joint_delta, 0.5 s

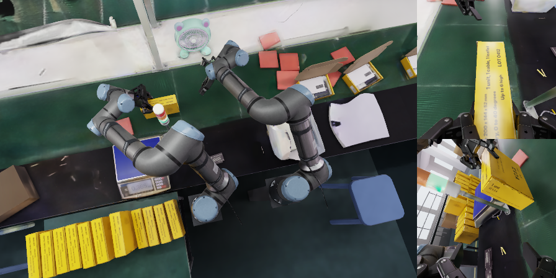R joints -69 -140 -61 -107 151 -67, 611 119 229, -59 71 -39, 54 -1 -84, 87. L joints -51 -121 -82 -93 61 135, 604 375 218, 0 -62 -78, -100 -2 1, 50. Camera 30 210 1485, 24 -6 -97, -21 -98 1

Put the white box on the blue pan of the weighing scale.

R500500500500500500501 L505504515483501505460
